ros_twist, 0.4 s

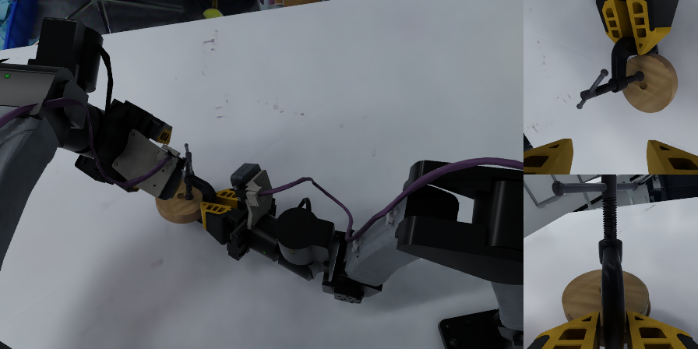R 258 98 85, 69 71 -15, 64 -69 -32, 13. L 293 163 195, 14 -42 -90, -67 62 -40, 44. Camera -59 79 806, 44 -8 -90, -19 -98 0

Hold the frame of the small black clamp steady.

right_twist: {linear: {x: -0.022, y: 0.044, z: -0.058}, angular: {x: -0.35, y: -0.34, z: -0.12}}
right_gripper: {position: 0.000}
left_twist: {linear: {x: 0.030, y: -0.063, z: -0.005}, angular: {x: 0.36, y: -0.03, z: -0.25}}
left_gripper: {position: 0.044}
